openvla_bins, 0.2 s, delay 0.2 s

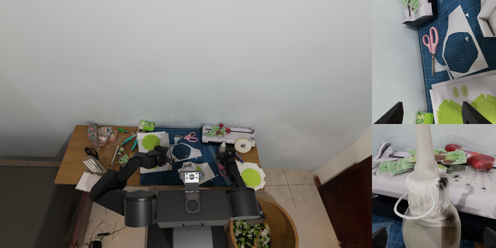R 262 171 1474, -20 -72 67, 98 -15 14, 87. L -108 165 1202, 46 -12 88, -16 96 21, 52. Camera 1354, 2 -57 -82

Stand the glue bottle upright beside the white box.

128 128 128 128 129 128 121 128 128 128 128 128 128 132
